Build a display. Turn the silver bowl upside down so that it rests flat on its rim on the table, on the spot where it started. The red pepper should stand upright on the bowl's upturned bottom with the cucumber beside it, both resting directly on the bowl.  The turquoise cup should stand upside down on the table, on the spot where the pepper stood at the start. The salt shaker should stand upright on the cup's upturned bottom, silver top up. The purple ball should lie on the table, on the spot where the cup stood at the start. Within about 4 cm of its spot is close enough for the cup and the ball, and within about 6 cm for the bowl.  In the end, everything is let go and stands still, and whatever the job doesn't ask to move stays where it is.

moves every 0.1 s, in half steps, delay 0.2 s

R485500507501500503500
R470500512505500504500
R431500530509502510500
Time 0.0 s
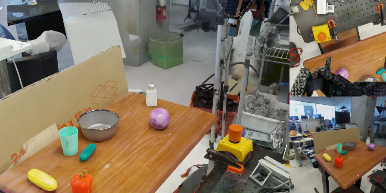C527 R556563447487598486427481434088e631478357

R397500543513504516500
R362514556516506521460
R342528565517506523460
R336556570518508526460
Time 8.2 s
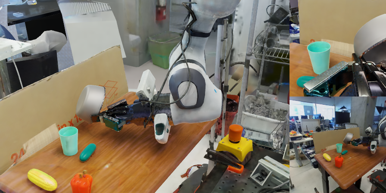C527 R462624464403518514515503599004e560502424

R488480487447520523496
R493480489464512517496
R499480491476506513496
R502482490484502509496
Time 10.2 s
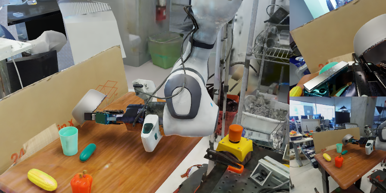C527 R459621462404510525527541587004e562503426

R501504503
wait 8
R498506499
R498512499
R496520500
R496526500
R493530502
R490530505
R487524506e495530524
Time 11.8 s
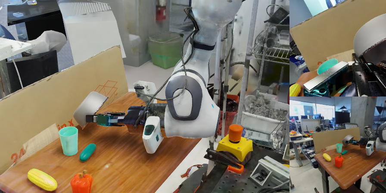C527 R460623461404511525527541587004e562504427

R486518508e500526523
R486510508
R489508507
R492508505504502501514
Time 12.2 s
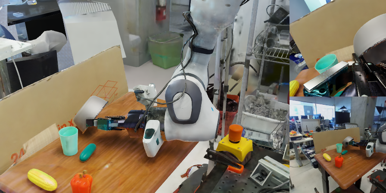C527 R459625461404512524527542587004e561506428

R492508505504502501514
R492508505504502501512
R494506504
R499504504503500499500
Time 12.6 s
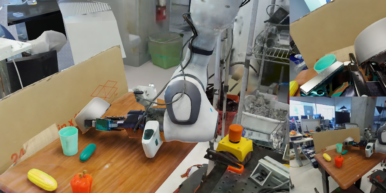C527 R459626462404511524527541587017e561507429

R502502501504500495500
R506508500508498490500
R511512498510498484500e508490496
R516520497512496479500e507486494
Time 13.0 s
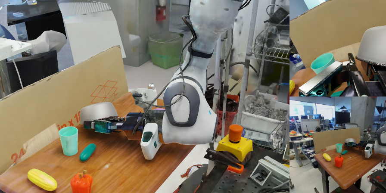C527 R458628462404511525527540588019e561508431

R520522497513496475500
R525522496517496472500
R527518495519494473500
R529512496519494471500
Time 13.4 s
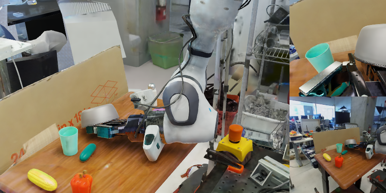C527 R460631462405517525529533590019e562508431

R531508497522492470500
R536504496521492472500
R540500496521492472500
R544496491517492476500
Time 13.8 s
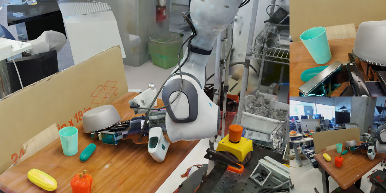C527 R463636462407528524530521593019e562508430

R550494486516494480500
R557492483513494481500
R564492481512494485500
R568484478508496484500e521452467
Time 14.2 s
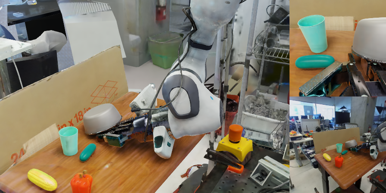C527 R467638462409535523528508596019e562505428

R568478476506496485500
R564458477502496477500
R560436482498498471500
R548414486495500466500
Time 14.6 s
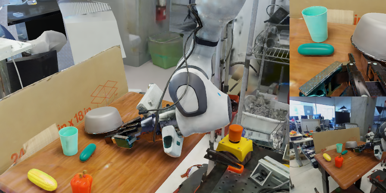C527 R474639461411540523526502597019e564501426

R536394483492500465500
R524400481490502471500
R518416479489502477500
R514444480492504486500
